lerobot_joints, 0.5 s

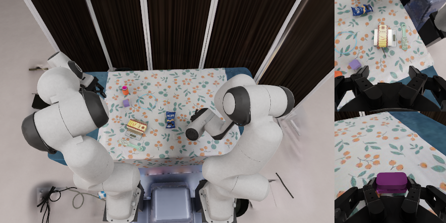R joints -23 18 34 -154 -130 133 112, 442 -216 45, 66 -34 -67, -43 -90 3, 60. L joints -2 0 29 -127 -18 107 101, 425 393 239, -15 -40 -91, -93 36 0, 85. Camera -185 10 1137, 53 1 -85, 1 -100 0
{"right_j1.pos": -22.8, "right_j2.pos": 17.7, "right_j3.pos": 34.1, "right_j4.pos": -154.0, "right_j5.pos": -130.0, "right_j6.pos": 133.3, "right_j7.pos": 112.4, "right_grip.pos": 70, "left_j1.pos": -2.2, "left_j2.pos": 0.4, "left_j3.pos": 29.1, "left_j4.pos": -126.8, "left_j5.pos": -17.6, "left_j6.pos": 107.4, "left_j7.pos": 101.2, "left_grip.pos": 100}

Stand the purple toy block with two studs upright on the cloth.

{"right_j1.pos": -22.3, "right_j2.pos": 20.5, "right_j3.pos": 33.5, "right_j4.pos": -152.4, "right_j5.pos": -132.3, "right_j6.pos": 131.0, "right_j7.pos": 115.0, "right_grip.pos": 23, "left_j1.pos": -2.2, "left_j2.pos": 0.4, "left_j3.pos": 29.1, "left_j4.pos": -126.8, "left_j5.pos": -17.6, "left_j6.pos": 107.4, "left_j7.pos": 101.2, "left_grip.pos": 100}
